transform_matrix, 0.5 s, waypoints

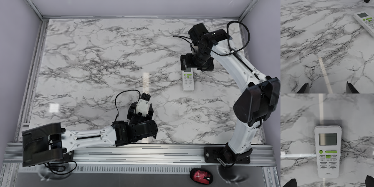R 387 -250 96, 3 1 -100, 0 -100 -1, 93. L 218 -24 79, 81 -28 -51, -33 -94 0, 49. Camera 20 -7 863, 30 0 -95, 1 -100 0
right matrix: 0.999 0.002 0.033 0.387 0.002 -1.000 0.009 -0.250 0.033 -0.009 -0.999 0.096; gripper: 0.093
left matrix: 0.482 -0.328 0.812 0.218 -0.172 -0.945 -0.280 -0.024 0.859 -0.005 -0.512 0.079; gripper: 0.049

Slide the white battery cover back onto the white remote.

right matrix: 1.000 0.002 0.022 0.388 0.002 -1.000 0.003 -0.250 0.022 -0.003 -1.000 0.091; gripper: 0.095
left matrix: 0.482 -0.328 0.812 0.218 -0.171 -0.945 -0.280 -0.024 0.859 -0.004 -0.512 0.079
